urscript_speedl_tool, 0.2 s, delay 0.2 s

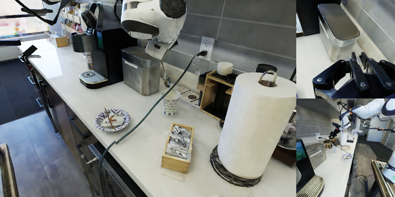R 52 241 763, -3 60 80, 96 -22 20, 19. Camera 520, 1 53 85, 100 -1 0

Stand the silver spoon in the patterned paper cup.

speedl(in_tool([-0.098, -0.002, 0.030, 0.00, 0.00, 0.00]), a=5)
rq_move(254)
